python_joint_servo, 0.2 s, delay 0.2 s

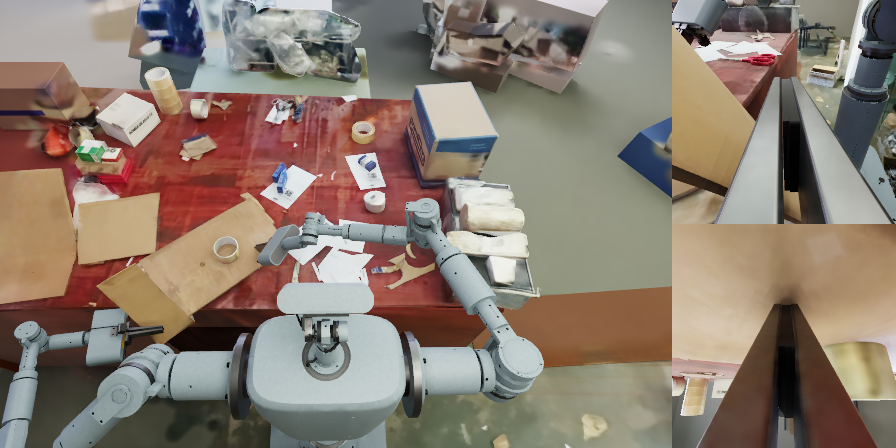R joints -2 108 -13 -57 71 33 -156, 516 249 37, 33 64 -69, -89 46 0, 0. L joints -43 -44 43 -103 -142 97 99, 196 510 100, 18 -97 -17, -98 -18 -1, 0. Camera -180 -7 1188, 57 -2 -82, -2 -100 1
right.servo_j([-0.041, 1.879, -0.227, -1.000, 1.242, 0.574, -2.715])
right.gripper.move(0.000)
left.servo_j([-0.750, -0.760, 0.750, -1.791, -2.477, 1.700, 1.729])
left.gripper.move(0.000)

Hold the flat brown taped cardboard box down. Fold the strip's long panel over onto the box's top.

left.servo_j([-0.803, -0.714, 0.791, -1.726, -2.482, 1.707, 1.738])
